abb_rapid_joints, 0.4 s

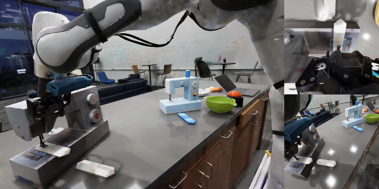R joints 25 23 14 -92 -12 132 17, 609 439 222, 29 14 -95, -45 90 -1, 72. Camera 31 491 414, 74 -63 -25, -66 -75 -7
MoveAbsJ [25.0,23.3,13.8,-91.6,-12.4,132.3,16.7], vmax, fine, tool0;
g_MoveTo 71.6;

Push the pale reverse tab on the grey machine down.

MoveAbsJ [24.9,24.7,14.0,-89.9,-12.1,132.7,16.6], vmax, fine, tool0;
g_MoveTo 71.8;
